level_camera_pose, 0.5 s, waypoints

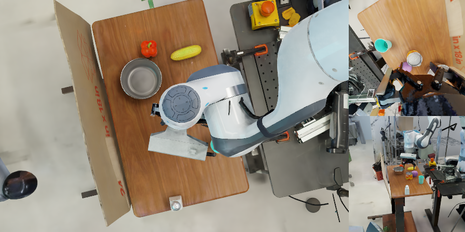R 15 1052 72, 0 100 0, -99 0 16, 87. Camera 1156, 0 100 7, 100 0 0
R504763268500600500401500516087

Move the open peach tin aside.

R503780269499600499401499516087
